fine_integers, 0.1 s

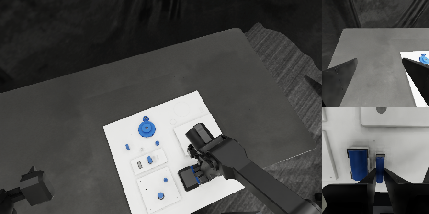R 234 -202 44, 1 0 -100, 5 -100 0, 11. L 353 248 281, 75 -1 -66, -2 -100 0, 86. Camera 169 -34 789, 40 -14 -90, -36 -93 -1
23359,-20210,4375,31402,739,87,1116,35265,24794,28078,28564,-276,12943,8600

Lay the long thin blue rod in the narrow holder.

23409,-20308,4277,31412,628,83,0,35264,24792,28094,28562,-289,12955,8600
